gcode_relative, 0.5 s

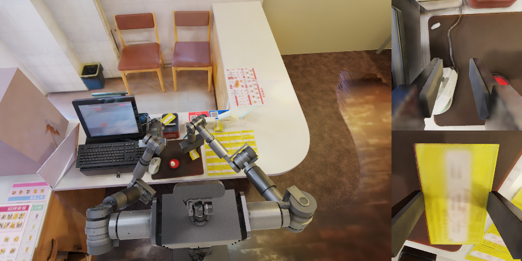R 486 11 69, -1 -1 -100, 42 -91 0, 51. L 499 233 159, 34 0 -94, 0 -100 -1, 22. Camera -139 8 1390, 51 -2 -86, -6 -100 -2

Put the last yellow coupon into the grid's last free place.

T1 G91 G1 X0.0 Y-2.3 Z33.3 A0.1 B-0.1 C0.0 S45.1
T2 G91 G1 X0.0 Y0.0 Z0.0 A0.0 B0.0 C0.0 S22.2
